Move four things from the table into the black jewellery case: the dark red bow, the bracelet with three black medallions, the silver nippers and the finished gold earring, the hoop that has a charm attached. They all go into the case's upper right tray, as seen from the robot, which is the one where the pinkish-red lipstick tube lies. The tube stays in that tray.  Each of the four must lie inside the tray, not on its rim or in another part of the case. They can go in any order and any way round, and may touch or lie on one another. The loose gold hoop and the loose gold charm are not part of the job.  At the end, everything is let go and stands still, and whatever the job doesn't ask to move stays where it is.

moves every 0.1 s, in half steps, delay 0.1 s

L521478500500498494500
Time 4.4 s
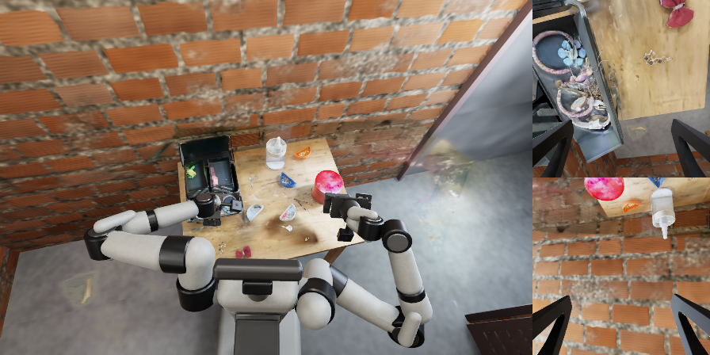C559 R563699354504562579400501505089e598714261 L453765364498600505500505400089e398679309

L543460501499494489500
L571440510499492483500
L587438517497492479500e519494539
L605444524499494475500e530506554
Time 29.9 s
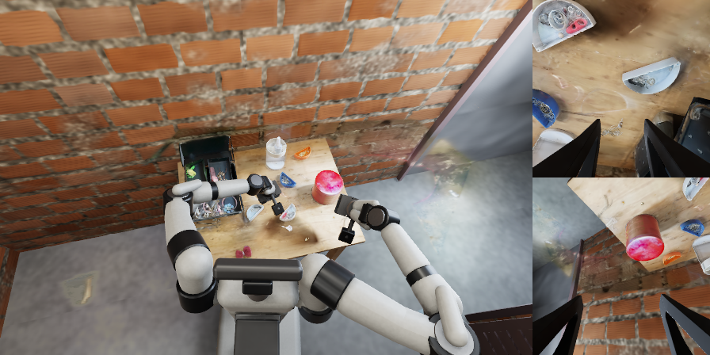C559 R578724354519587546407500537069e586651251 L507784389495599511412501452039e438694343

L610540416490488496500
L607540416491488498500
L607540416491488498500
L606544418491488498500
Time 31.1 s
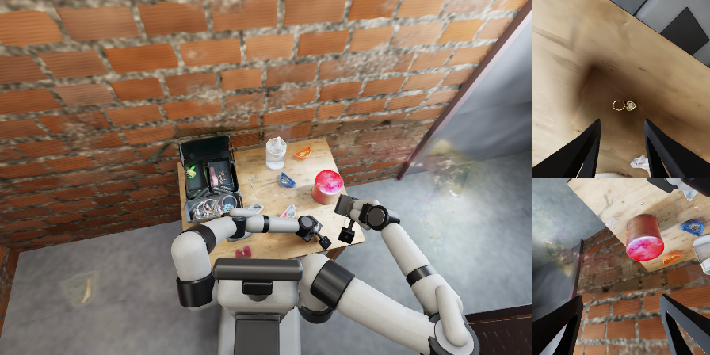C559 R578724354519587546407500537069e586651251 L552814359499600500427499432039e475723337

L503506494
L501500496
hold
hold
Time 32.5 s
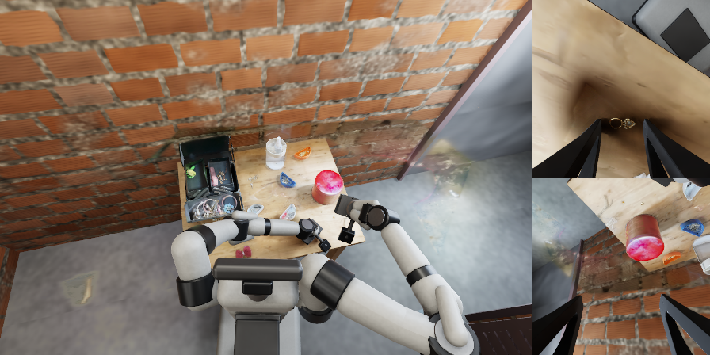C559 R578724354519587546407500537069e586651251 L552817357499600500426499433038e477725335

L501506496
L501506496
L501506496
L501506496
L501506496
L501506496
L501506496
L501506496
L501504496
L501506496
L501504496
L501504496
L501504496500500497494
L504504496500500497494
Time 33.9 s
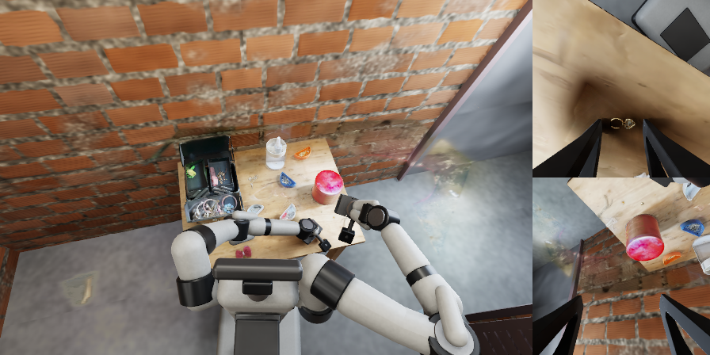C559 R578724354519587546407500537069e586651251 L552817357499600500426499433036e477725335

L501504496499500499489
L498502496497500500489
L500502497497500500489
L497502500500500500489
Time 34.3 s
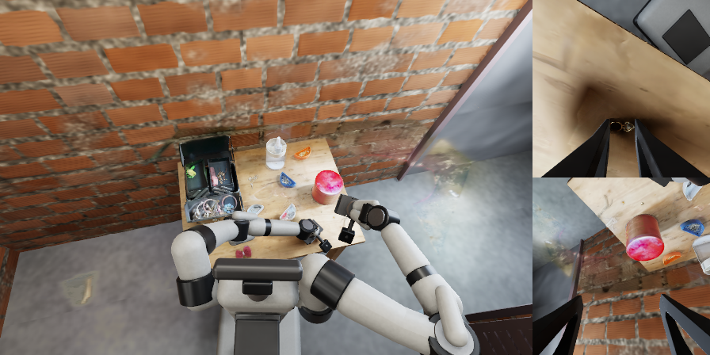C559 R578724354519587546407500537069e586651251 L553818357500600500425500433022e477725335

L497502500500500500489
L497502500500498500494
L497502500500498500494
L497492500500500500494
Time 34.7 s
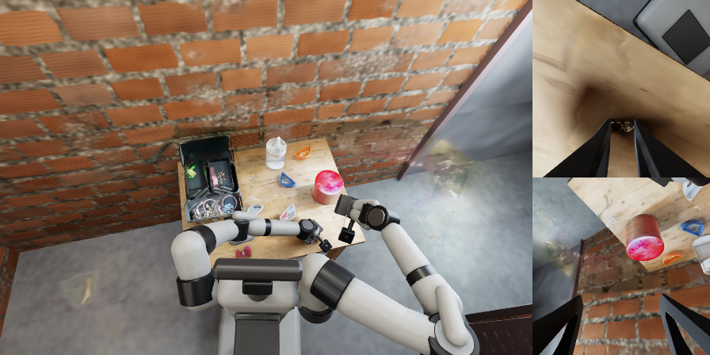C559 R578724354519587546407500537069e586651251 L553818357500600500425500433021e477725335

L497482500500500500504
L497464503
L499448507
L502462507
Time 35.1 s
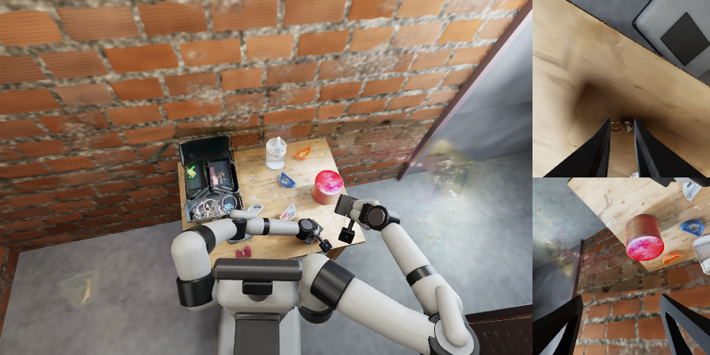C559 R578724354519587546407500537069e586651251 L553814356501600499426500433021e475724336

L499484507
L496498504
L497498503
L499496504
L497496503
hold
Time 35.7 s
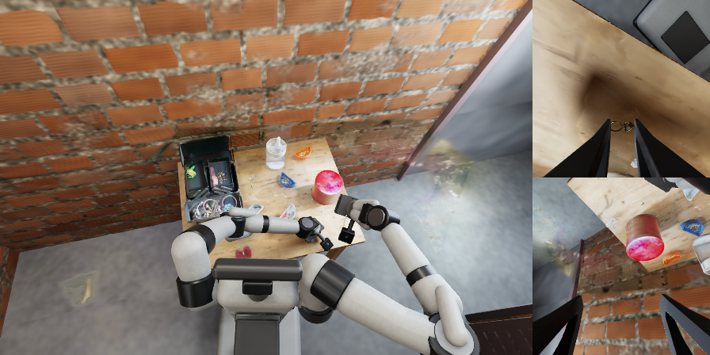C559 R578724354519587546407500537069e586651251 L553811356501600500425501434021e474722337

L501496501
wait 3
L490464508
L481430512
L448416540
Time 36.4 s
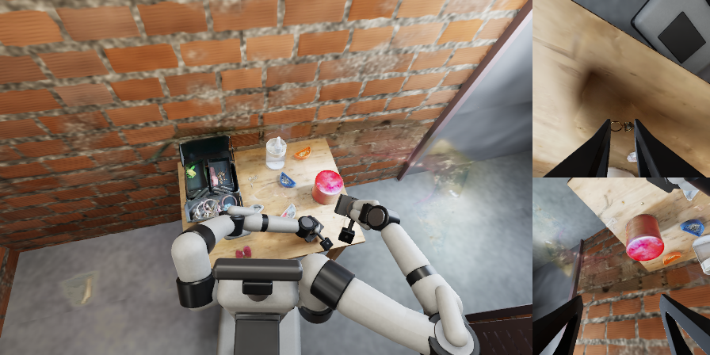C559 R578724354519587546407500537069e586651251 L552806356500600499425499434021e472720339

L417422562
L388440577
L384450576
L389448570
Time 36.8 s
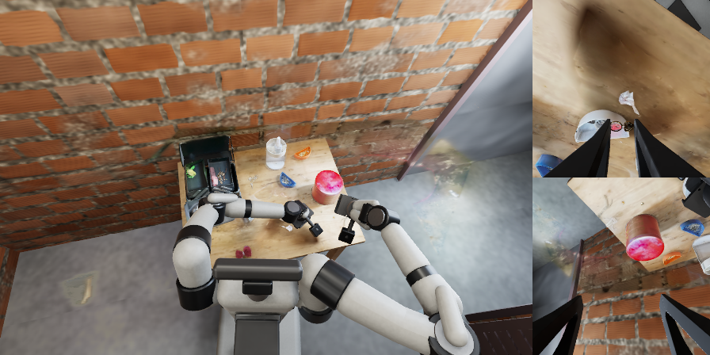C559 R578724354519587546407500537069e586651251 L537791367500600500425500433021e456709344

L390446571
L389444572
L388444571
L390444568
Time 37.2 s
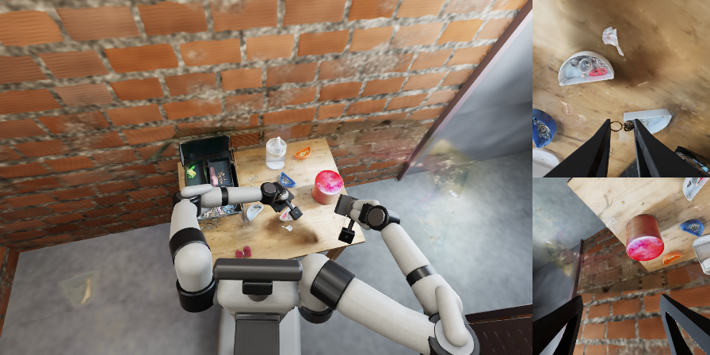C559 R578724354519587546407500537069e586651251 L516780380500600500425500433021e440698344

L392444569
L393446568
L390448568
L385458571
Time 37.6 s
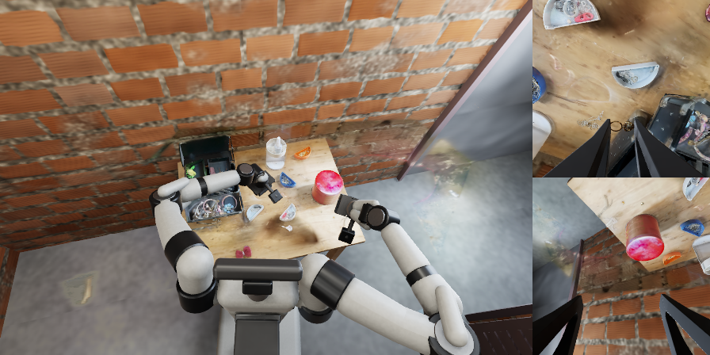C559 R578724354519587546407500537069e586651251 L496769393500600500425500434021e428689340

L383466570
L383480570
L385490568
L387512568
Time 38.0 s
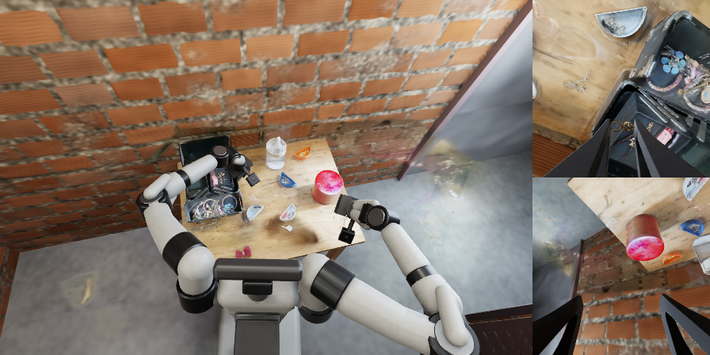C559 R578724354519587546407500537069e586651251 L474762408500600501425501434021e423686337

L390536562
L424570539
L466590520
L504584504497506497500
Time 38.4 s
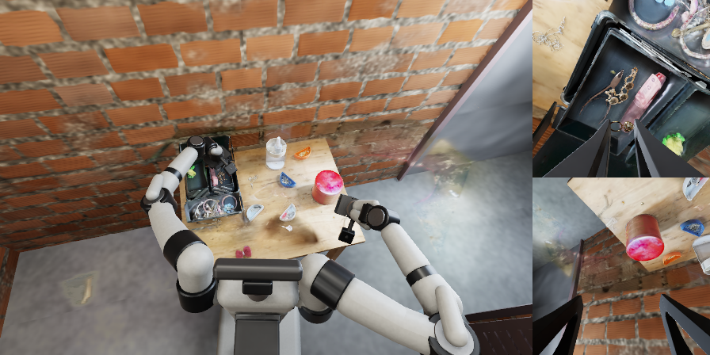C559 R578724354519587546407500537069e586651251 L452768420498600501427499432021e425690339

L511568497
L510542498
L509528502
L506516500501500499514
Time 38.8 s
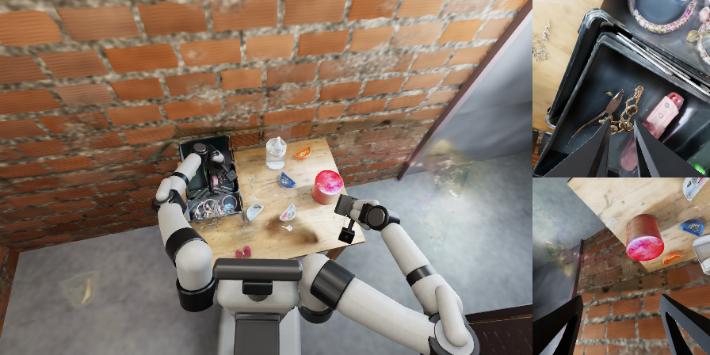C559 R578724354519587546407500537069e586651251 L452780420498600500426498433021e429697342

L504512498500500497512
L504506498501502499508
L503506500
L504504498
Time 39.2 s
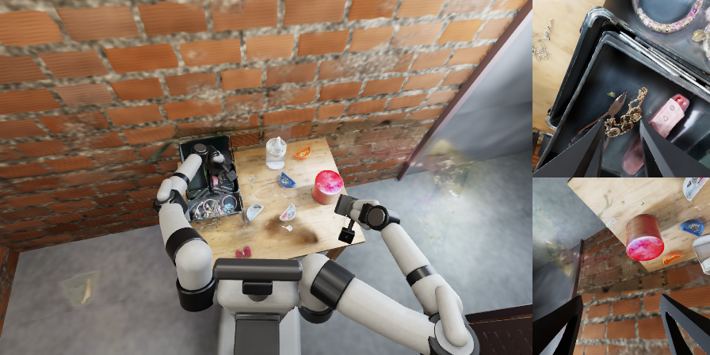C559 R578724354519587546407500537069e586651251 L452781421499600500426499433032e429697342

L501504499
L501504499
L501504499
hold
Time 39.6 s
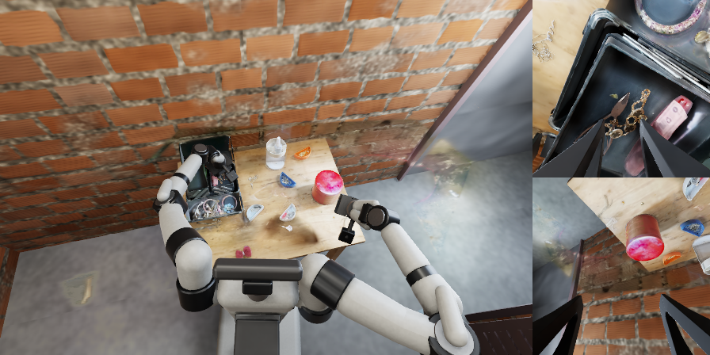C559 R578724354519587546407500537069e586651251 L453781421499600501426500433032e429697342

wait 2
L500472497
L501442496
L508414470500500500540
L511400448501502501540
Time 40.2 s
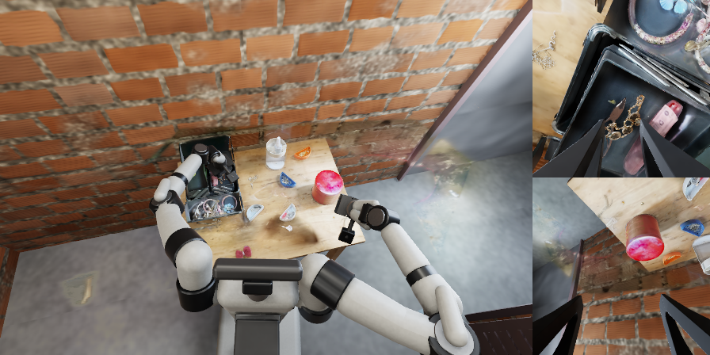C559 R578724354519587546407500537069e586651251 L455776418500600500425500434039e426694340

L519432410501508501540
L518468390501508501525
L525494377500510500513
L528496380499510501500
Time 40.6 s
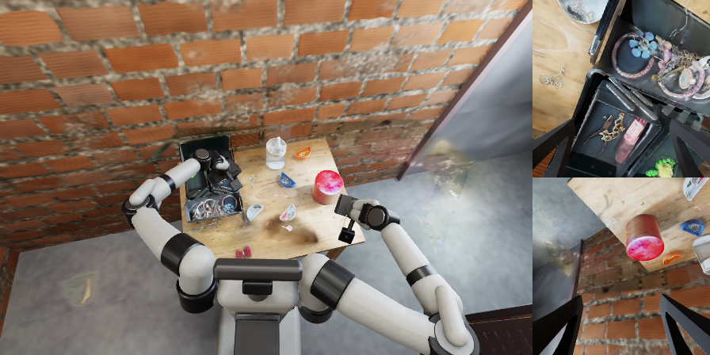C559 R578724354519587546407500537069e586651251 L461766399500600500420500440088e414682330

L532500386501510501500
L534508391503510500500
L531534391503512500500
L529552397501512501500
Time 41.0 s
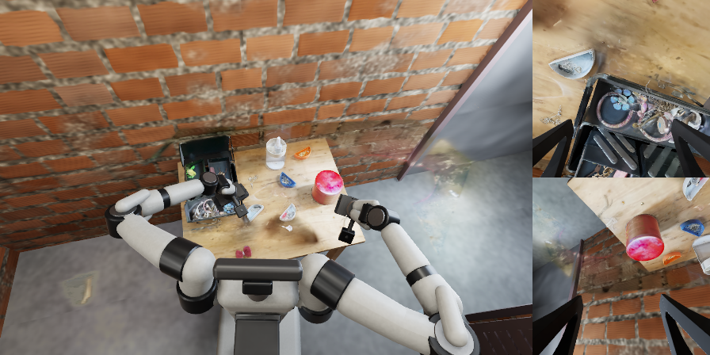C559 R578724354519587546407500537069e586651251 L469769374500600500415500447089e408677322

L529568405500512500500
L531580409499512499500
L531592412499512499500
L536594412499514499500
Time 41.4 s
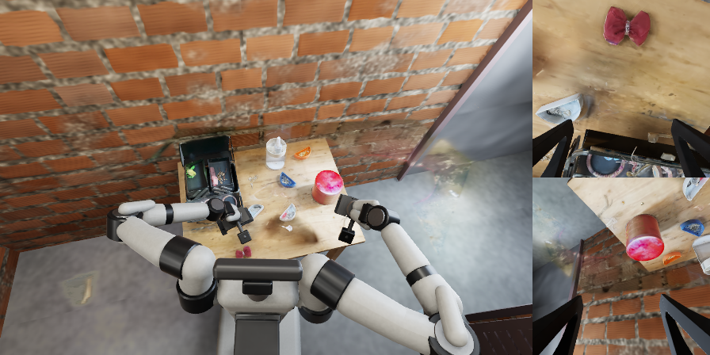C559 R578724354519587546407500537069e586651251 L473784355499600501411499453089e408682321

L533596427499514499500
L525598445499512499500
L513584474e516570512
L509568481e512558505
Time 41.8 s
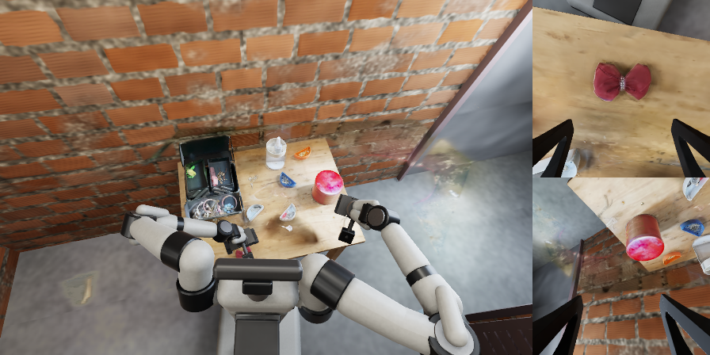C559 R578724354519587546407500537069e586651251 L478803342499600500408499461089e411694325

L505548491
L504534504
L506516508
L505504507
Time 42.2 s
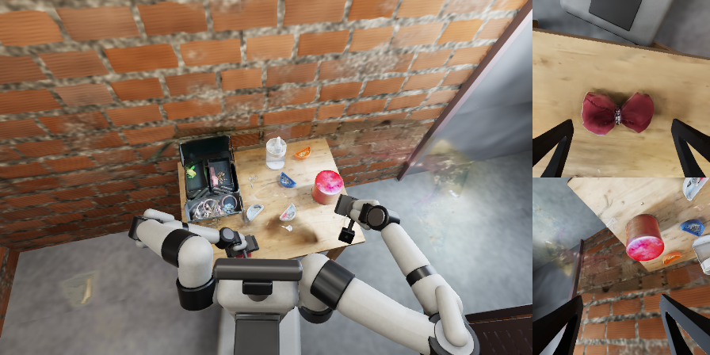C559 R578724354519587546407500537069e586651251 L478813339499600499407499462089e413702326

L503498505
L502498507
L502498507
L502498507
L502498507
L502498504
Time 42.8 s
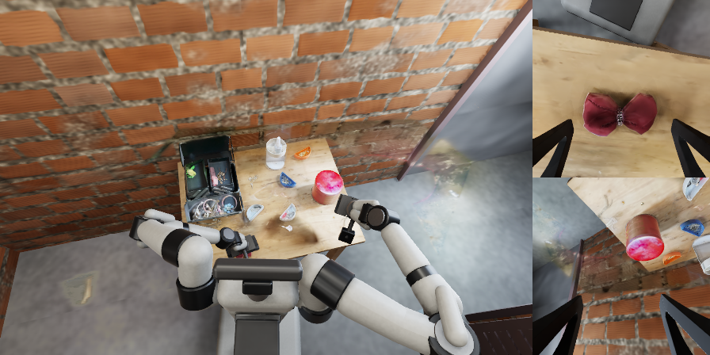C559 R578724354519587546407500537069e586651251 L479813340499600499408499462089e413703326

hold
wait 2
L503510500
L506522500
L504522498
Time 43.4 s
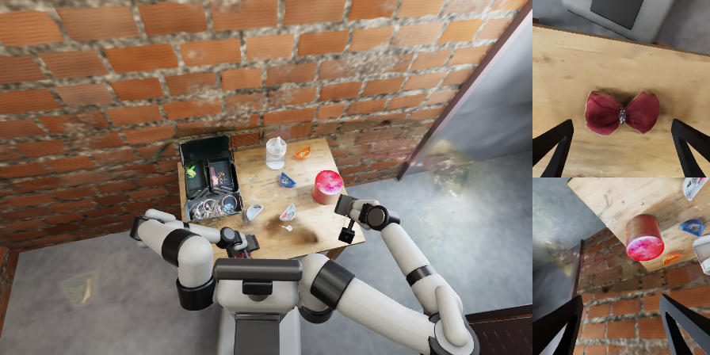C559 R578724354519587546407500537069e586651251 L479814340499600500408499462089e414704326

L503518494
L501512499
L499510499
L499506499
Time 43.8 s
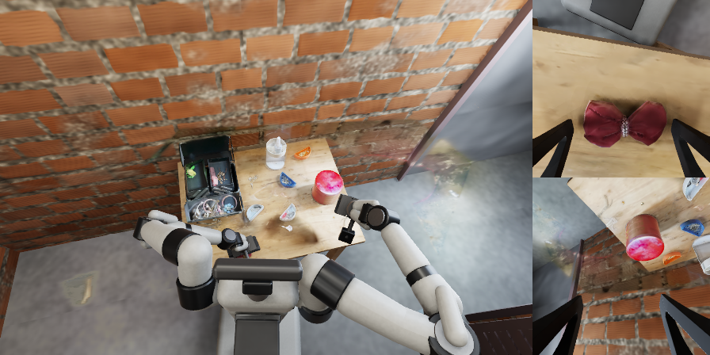C559 R578724354519587546407500537069e586651251 L480817340499600500408499462089e415706326

L499506499
L499504499500500500494
L501502499500502500494
L501502499500502500489
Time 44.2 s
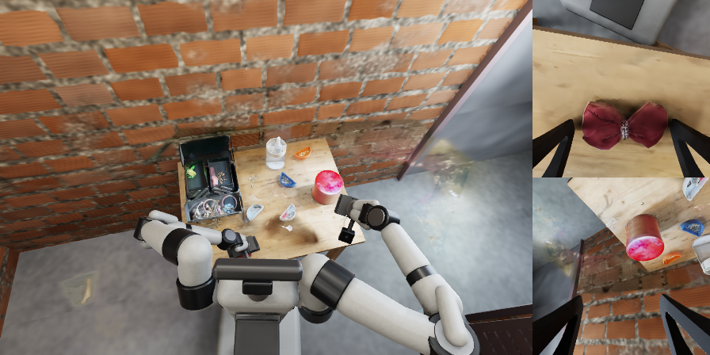C559 R578724354519587546407500537069e586651251 L480817340499600500408499462085e415706326

L500502497500500500489
L499502499500500500489
L499502499500500500489
L499502499500500500489
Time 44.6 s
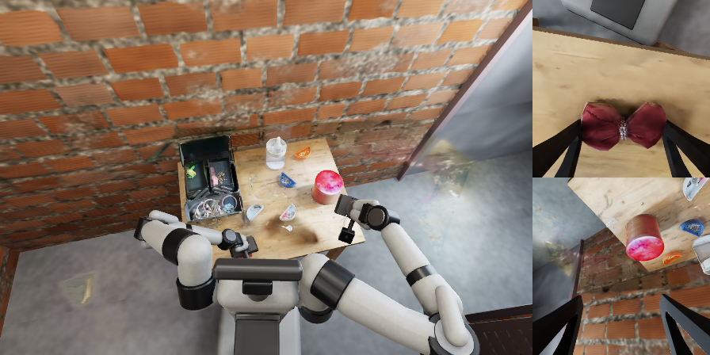C559 R578724354519587546407500537069e586651251 L480817340499600500408499462069e415707326

L499500499500500500489
L499500499500500500494
L500500500500500500494
L500490500500500500494
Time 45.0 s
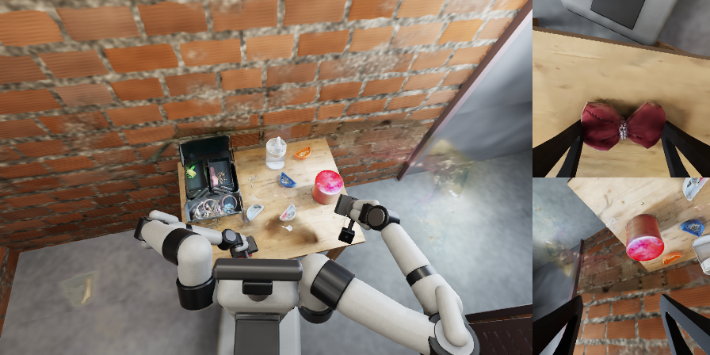C559 R578724354519587546407500537069e586651251 L480817340499600500408500462068e415706326

L499480499500500500505
L500462500
L496452504
L493468502
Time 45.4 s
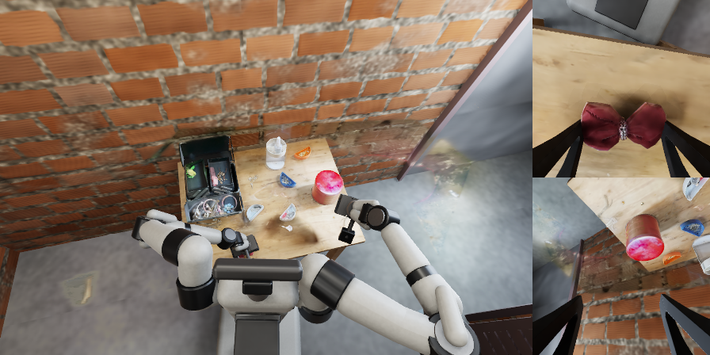C559 R578724354519587546407500537069e586651251 L481813340501600501407502463068e414704326

L492490500
L493500496
L494500495
L493500496
L493500496
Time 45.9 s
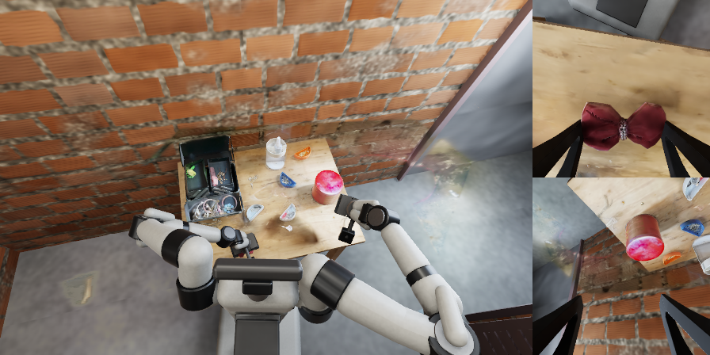C559 R578724354519587546407500537069e586651251 L481810341501600501407501463068e413702326

L496500496
hold
hold
hold
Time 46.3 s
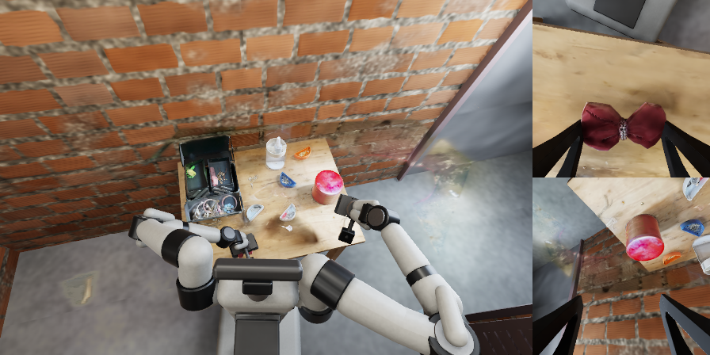C559 R578724354519587546407500537069e586651251 L480810340500600501407500462068e412701326

L497462506500490500500
L498426511500480500500
L492396536503468500500
L483386555503458500500
L477382571504454501500
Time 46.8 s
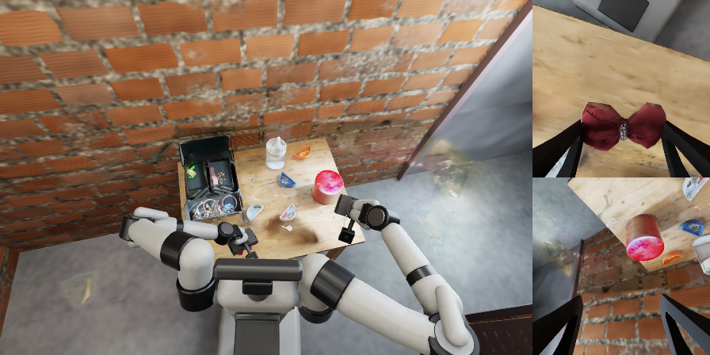C559 R578724354519587546407500537069e586651251 L480795342500600499415500447068e409693323

L474386571501454501500
L474392576501454501500
L473396581503454500500
L470422596503454500500
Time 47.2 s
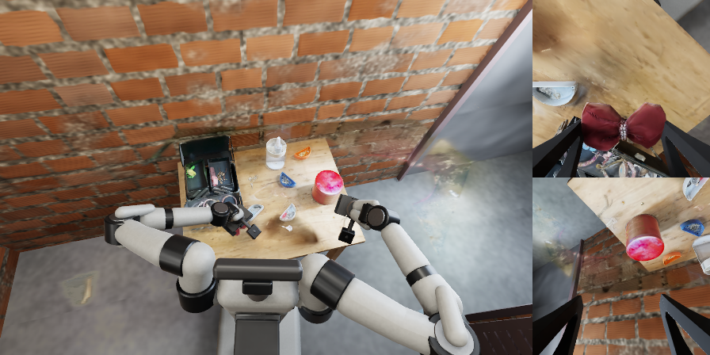C559 R578724354519587546407500537069e586651251 L475773357500600499438499422068e405682319

L466446609501456501500
L458476621501454501500
L467492621500456500500
L470504621499456499500
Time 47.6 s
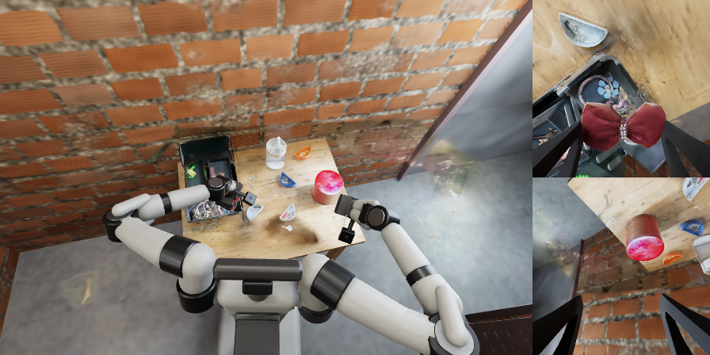C559 R578724354519587546407500537069e586651251 L466762380499600501467501406068e407681322

L472506618499456499500
L474504619500456497500
L475504620500456497500
L475520617500458497500
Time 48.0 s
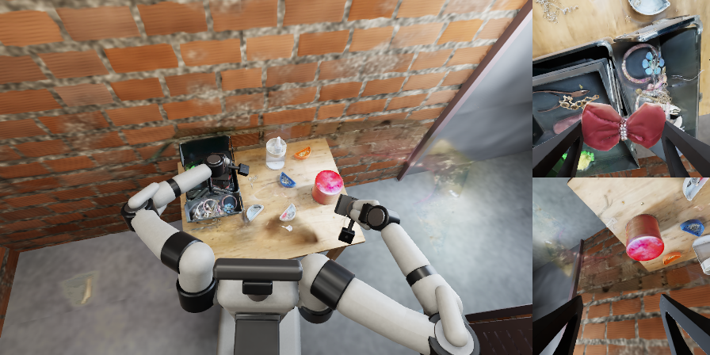C559 R578724354519587546407500537069e586651251 L458762405499600500500500400068e415687332

L478532614500464497500
L493562577499482499500
L505582545
L515578516
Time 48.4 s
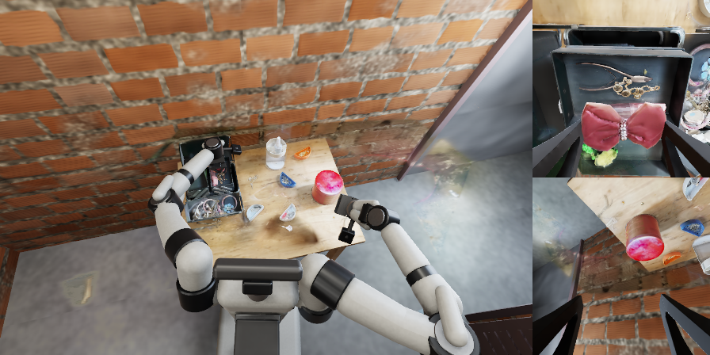C559 R578724354519587546407500537069e586651251 L451769425499600501522501402068e428695341

L512564505
L506538505
L502526507
L506514505503502500516
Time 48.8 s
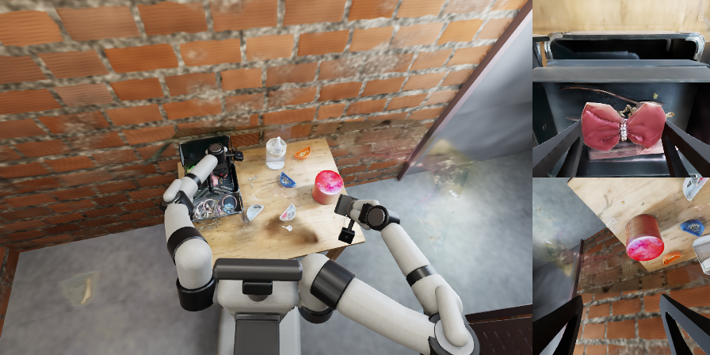C559 R578724354519587546407500537069e586651251 L452780426499600499521499402068e433701343

L506508503501502499516
L502504504501500499511
L502502504
L502502504
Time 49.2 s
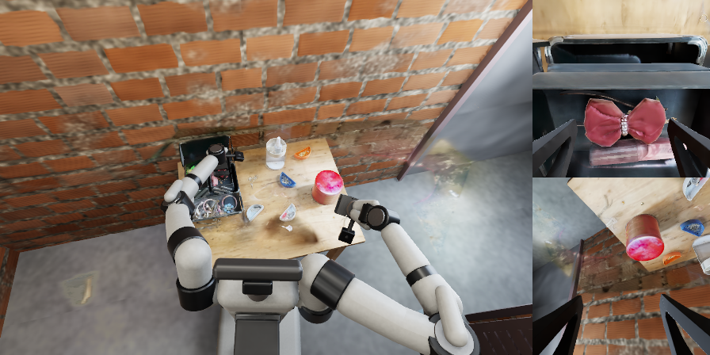C559 R578724354519587546407500537069e586651251 L452781426500600499521499402082e434702343

L503504503
hold
hold
hold
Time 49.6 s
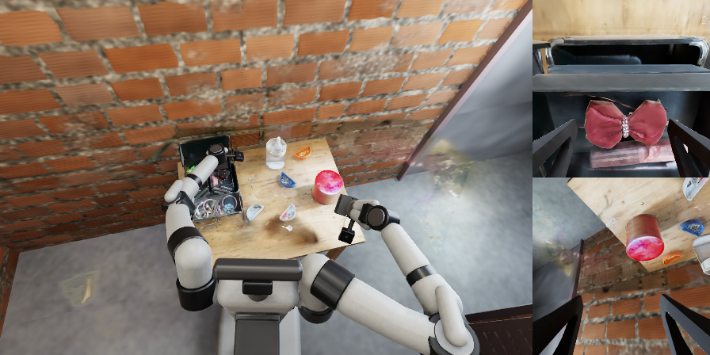C559 R578724354519587546407500537069e586651251 L453781426500600500521500402082e434702343

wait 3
L500470500
L501440499
L503400494
L498380490
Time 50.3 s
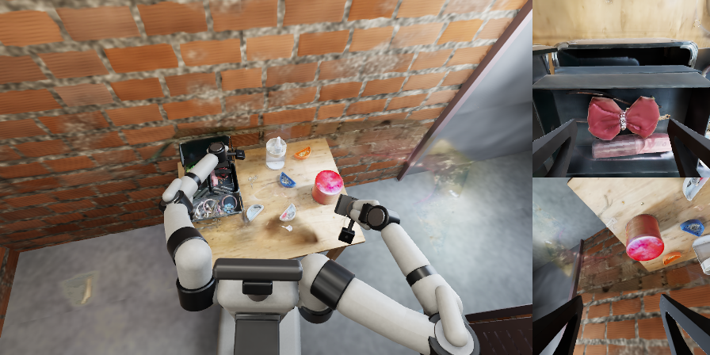C559 R578724354519587546407500537069e586651251 L454775426501600500520500402082e432699343

L499398480
L501424472
L500466476
L495492488
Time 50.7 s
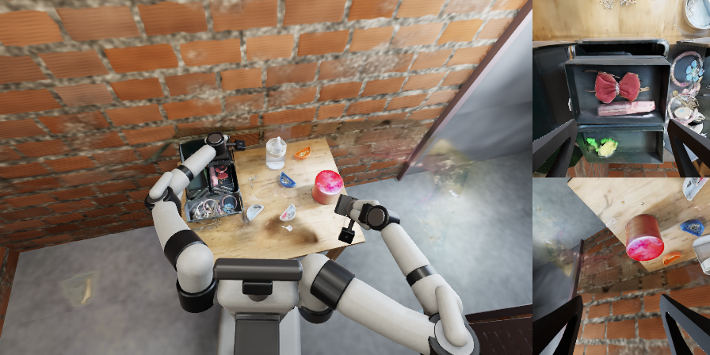C559 R578724354519587546407500537069e586651251 L456756423501600502519502402082e426690341

L493502493
L494502492
L495502493
L495502493
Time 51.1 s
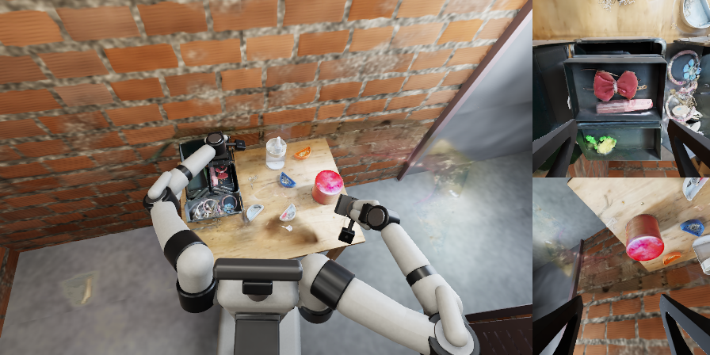C559 R578724354519587546407500537069e586651251 L455756423500600502520502402082e426689340

L498500496
hold
hold
hold
